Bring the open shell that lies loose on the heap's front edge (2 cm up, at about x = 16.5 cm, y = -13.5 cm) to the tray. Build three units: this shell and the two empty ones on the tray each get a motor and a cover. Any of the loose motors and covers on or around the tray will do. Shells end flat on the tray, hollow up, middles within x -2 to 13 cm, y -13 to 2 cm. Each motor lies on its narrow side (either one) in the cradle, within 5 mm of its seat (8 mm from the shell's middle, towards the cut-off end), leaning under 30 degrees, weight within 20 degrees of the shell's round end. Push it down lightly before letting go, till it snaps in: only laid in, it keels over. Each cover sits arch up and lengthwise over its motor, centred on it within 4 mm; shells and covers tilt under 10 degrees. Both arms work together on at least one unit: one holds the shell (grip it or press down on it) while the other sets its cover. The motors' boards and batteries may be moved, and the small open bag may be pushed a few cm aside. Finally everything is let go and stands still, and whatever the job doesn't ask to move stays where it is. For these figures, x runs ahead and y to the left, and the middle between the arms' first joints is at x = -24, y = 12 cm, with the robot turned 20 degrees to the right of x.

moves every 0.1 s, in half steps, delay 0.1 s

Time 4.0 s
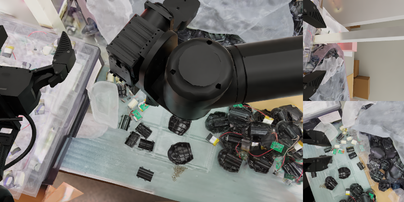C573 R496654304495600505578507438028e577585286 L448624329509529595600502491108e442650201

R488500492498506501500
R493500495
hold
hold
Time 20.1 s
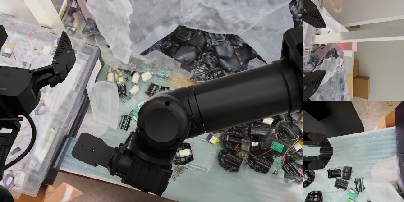C573 R497686265500600500538500593020e568594284 L448624329509529595600502491108e442650201

hold
R500482500
R503464500
R519456515501490502490e525486504
R538460525501482502490e539486505
R545476527501482502490
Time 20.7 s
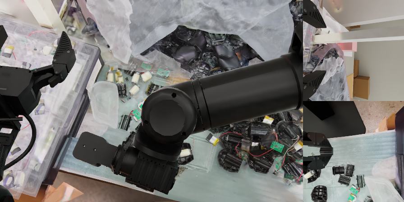C573 R501680266501600500531500595020e571592284 L448624329509529595600502491108e442650201

R545488527501480502490
R544496526500480500490
R540496524500482500490
R534496521501482502490
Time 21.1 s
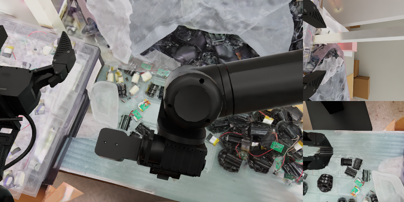C573 R511679271501600500517500599020e579591284 L448624329509529595600502491108e442650201

R533498516500480503490
R527498513498480501490
R525496513500482500490e518482503
R521496511500480500490e517474504
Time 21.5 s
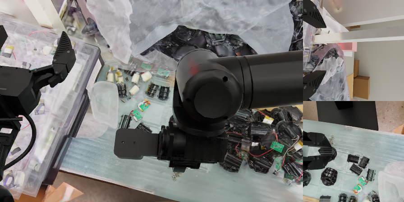C573 R517679274500600499503501600020e584591284 L448624329509529595600502491108e442650201

R522496516503480500490
R512496508501488502490
R510496502498490501490e511478504
R510498505500488500490e510468505
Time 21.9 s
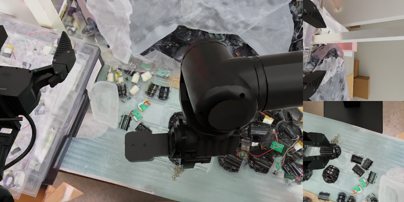C573 R520679275500600499492501600020e587589284 L448624329509529595600502491108e442650201

R513496512503486500490
R514498507500486500490
R514496507500484500490e513464502
R508496503500488500490e505452506
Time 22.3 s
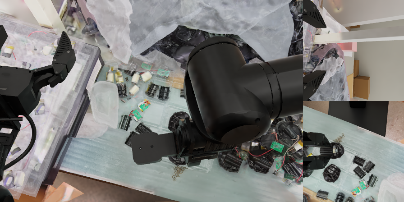C573 R522679277500600499481501598020e589585284 L448624329509529595600502491108e442650201

R508496509503494500490
R504498505
hold
hold
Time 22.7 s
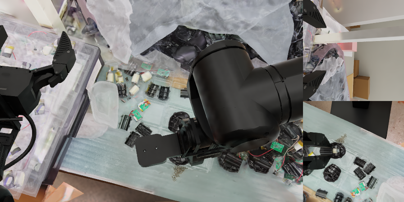C573 R524679278500600500479500598020e590580284 L448624329509529595600502491108e442650201

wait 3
R494502500
R487504498
R486504496e474476507
R486504496500498497490e471466509
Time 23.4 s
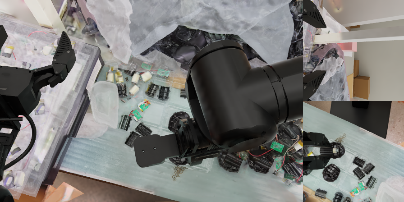C573 R521679276499600499479501598020e588579285 L448624329509529595600502491108e442650201

R493502504
R489502499
R494508500
R499514498e490482504
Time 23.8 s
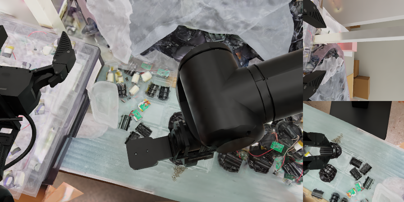C573 R520680277500600501478500598020e584576286 L448624329509529595600502491108e442650201

R500512497e490478504
R504506502
R500506500
R500506500
